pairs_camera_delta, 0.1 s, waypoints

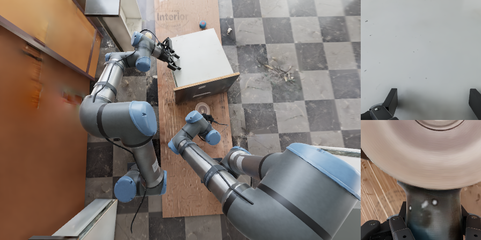R 97 18 854, -21 -23 95, 85 44 29, 57. L -3 -395 806, 75 9 65, 10 96 -25, 88. Camera 975, 2 -12 -99

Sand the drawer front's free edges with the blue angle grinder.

R: position x=-18 y=+0 z=-4 rotation rx=+0.0 ry=-4.4 rz=-0.6 grip=-41 | L: position x=+0 y=+2 z=+4 rotation rx=-0.3 ry=+0.2 rz=+0.0 grip=-1
